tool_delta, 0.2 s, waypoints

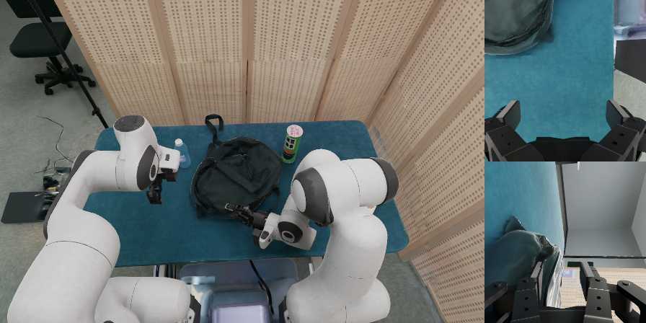R -45 1026 459, -90 14 42, -11 -99 9, 35. L -264 822 442, 0 100 0, -2 0 -100, 85. Camera 1138, 0 83 56, 100 0 0

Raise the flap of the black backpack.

R488524497498497522499 L508486509497499484500
